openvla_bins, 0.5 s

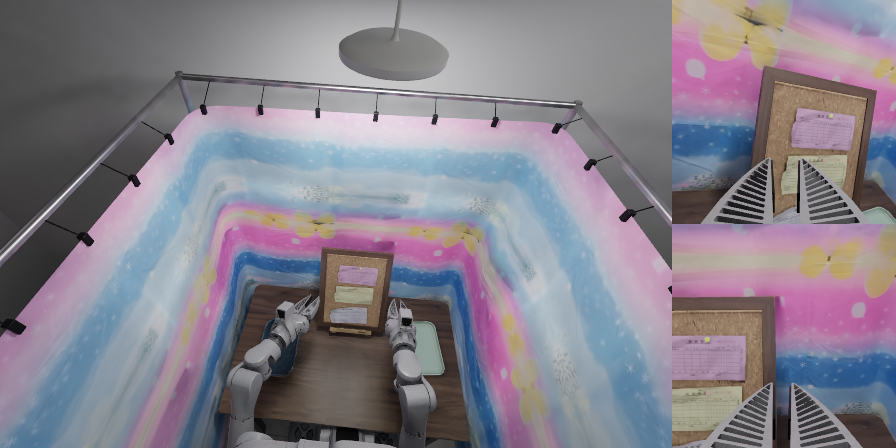R 232 302 1191, 9 -38 92, 99 10 -5, 14. L -86 291 1204, 43 -37 82, 90 10 -43, 25. Camera 1460, 3 -67 -75

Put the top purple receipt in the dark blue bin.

86 96 154 122 127 129 32 152 97 156 127 143 148 54
